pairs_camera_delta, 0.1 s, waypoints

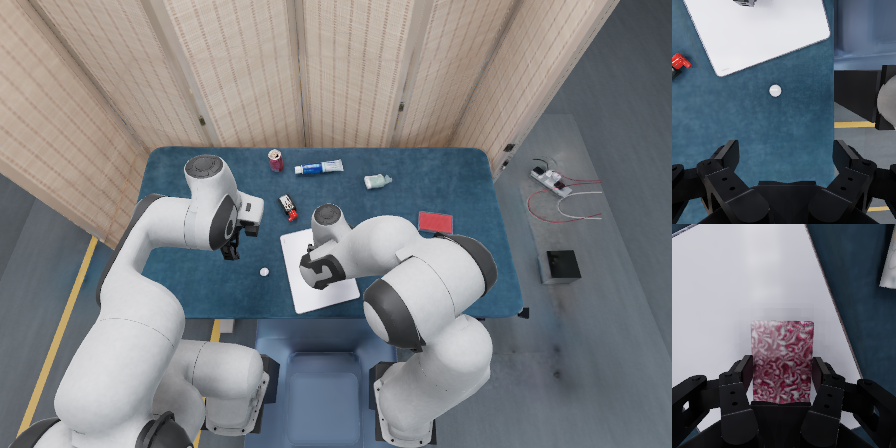R -24 121 1184, -1 44 90, 99 15 -7, 52. L -261 46 951, -4 48 88, -8 87 -48, 85. Camera 1174, 2 -44 -90

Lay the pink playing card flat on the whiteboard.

R: position x=-13 y=+6 z=+32 rotation rx=+0.1 ry=-0.4 rz=+0.2 grip=-17
